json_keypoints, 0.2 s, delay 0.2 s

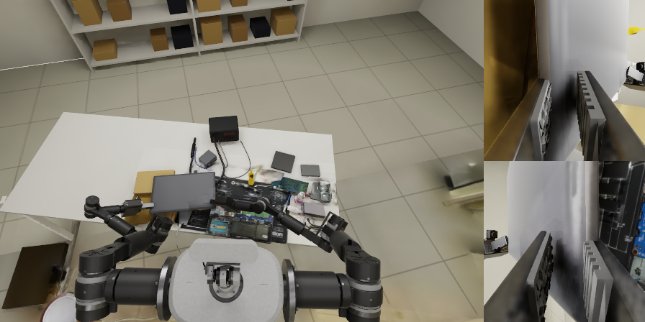R 476 124 106, 30 83 -47, 3 -50 -87, 16. L 451 460 105, 36 -79 -49, 3 -52 86, 14. Camera -108 -47 1428, 54 1 -84, 2 -100 0
{"right": {"points": [440.7, 24.0, 161.7, 475.8, 132.7, 121.1, 477.0, 115.0, 90.2]}, "left": {"points": [408.3, 554.9, 164.7, 452.1, 451.0, 120.1, 450.9, 468.7, 90.8]}}

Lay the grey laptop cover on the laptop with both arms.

{"right": {"points": [432.5, 0.6, 161.7, 464.6, 105.9, 113.0, 465.1, 95.7, 95.4]}, "left": {"points": [408.2, 533.5, 164.2, 446.5, 431.2, 113.7, 446.1, 441.4, 96.6]}}
